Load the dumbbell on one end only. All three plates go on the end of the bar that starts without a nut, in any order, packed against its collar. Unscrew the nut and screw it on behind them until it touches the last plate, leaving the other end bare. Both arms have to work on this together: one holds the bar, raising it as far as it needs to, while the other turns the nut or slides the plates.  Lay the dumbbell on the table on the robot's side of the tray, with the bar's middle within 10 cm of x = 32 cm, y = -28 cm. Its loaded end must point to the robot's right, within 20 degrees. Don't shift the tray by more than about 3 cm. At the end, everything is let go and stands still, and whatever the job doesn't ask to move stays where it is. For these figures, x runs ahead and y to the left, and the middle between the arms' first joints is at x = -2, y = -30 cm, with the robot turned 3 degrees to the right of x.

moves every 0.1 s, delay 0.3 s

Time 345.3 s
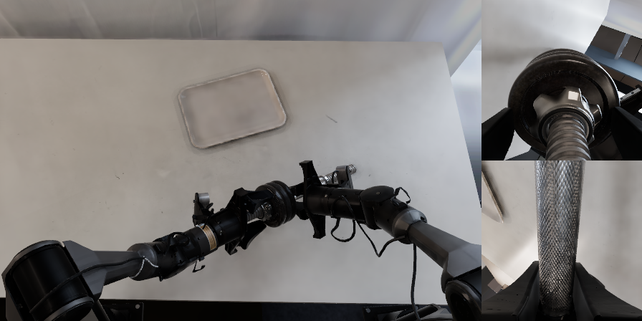C566 R523708323434569530520555419025 L512701313579538548512413548079

R498492503 L497501500
R498492504 L498501500
R498492503
R498492503
R498492503
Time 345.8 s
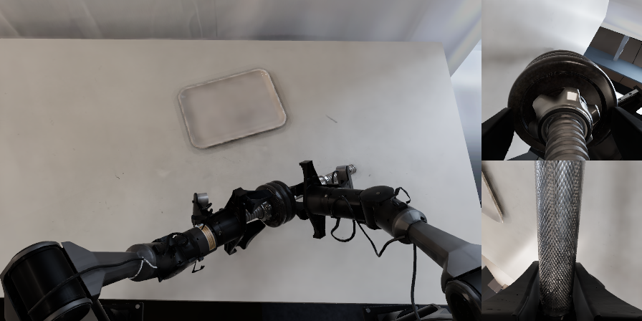C566 R523708323434569530520555419025 L511701314578538549512413548079

R498492503
R498492503 L500500500500500500495
R498492503 L500500500500500500495
R498492503 L500500500500500500492
R498492503 L500500500500500500492
R498492503 L500500500500500500492
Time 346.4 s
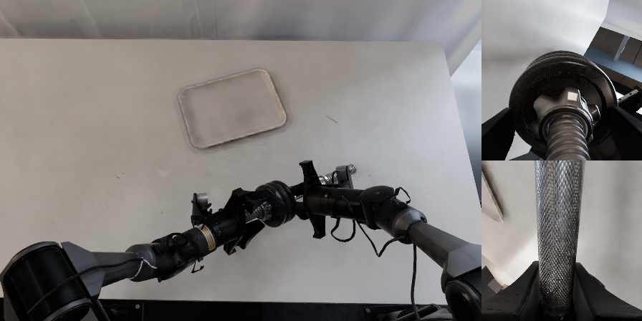C566 R523708323434569530520555419025 L511701314578538549512413548075

R498492503 L500500500500500500492
R498492503 L500500500500500500492
R498492503 L500500500500500500492
R498492504 L500500500500500500492
R498492503 L500500500500500500492
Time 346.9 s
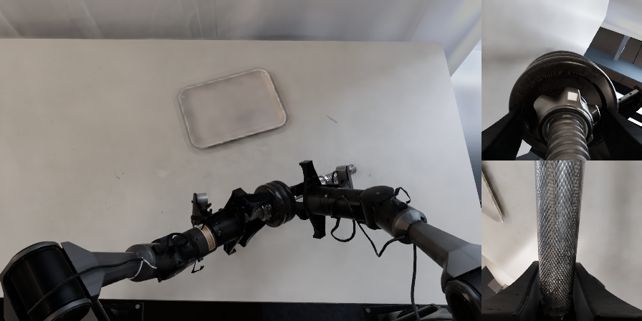C566 R523708323434569530520555419025 L511701314578538549512413548060

R498492504 L500500500500501500492
R498492504 L500500500500501500495
R498492504 L500500500500500500495
R498492504 L502500500519510513506
R498492504 L502499501539519525500
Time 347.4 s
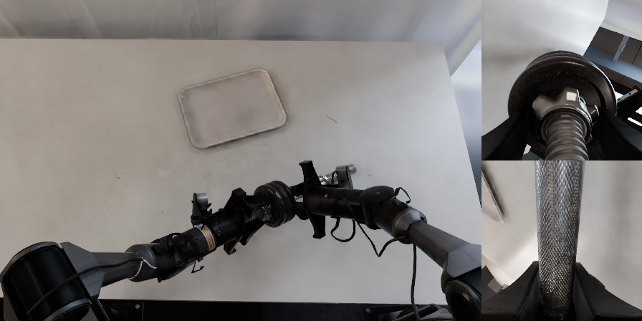C566 R523708323434569530521555419025 L511701314578538549512413548055

R498492504 L502499501557528537500
R498492504 L502499501566532542500
R498492504 L502499501570534544500
R498492504 L502499501571534544500
R498492504 L502499501571534544500
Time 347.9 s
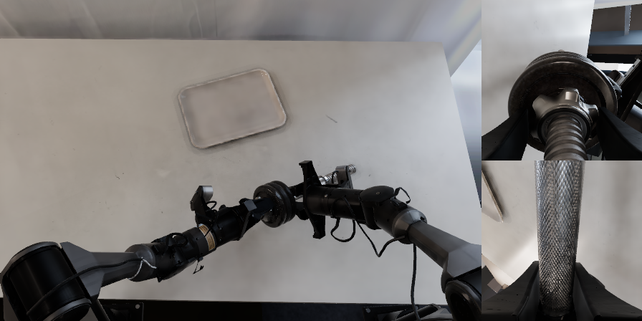C566 R523708323434569530521555419025 L511701314579539548547412494055

R498492504 L502499501571534544500
R499492504 L503499502568533542500
R499493504 L504500502565532540500
R499493504 L504499502565532540500
R499492504 L504499502567533542500
